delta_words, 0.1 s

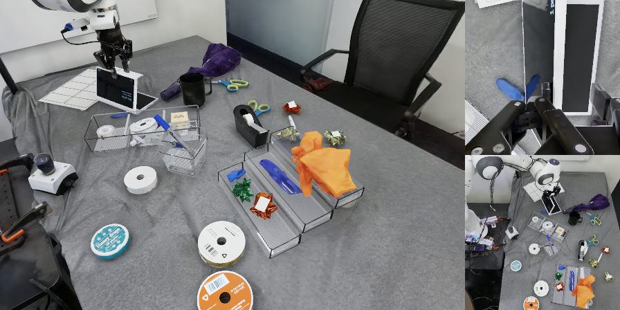R -398 456 965, -1 100 1, 54 -1 84, 49. Camera 572, -2 66 75, 100 3 0

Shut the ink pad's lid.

R right 23 down 29 away 33 tipnear 1 open 1
